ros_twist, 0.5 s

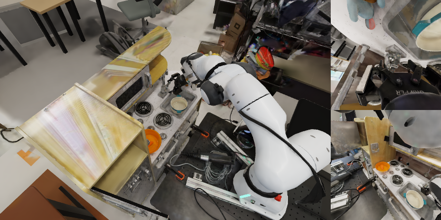R 696 -351 61, 65 36 -67, -65 72 -25, 88. Camera 197 365 1027, 34 -46 -82, -81 -59 0

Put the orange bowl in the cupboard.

twist: {linear: {x: -0.038, y: -0.010, z: 0.027}, angular: {x: 0.13, y: 0.12, z: -0.29}}
gripper: {position: 0.088}
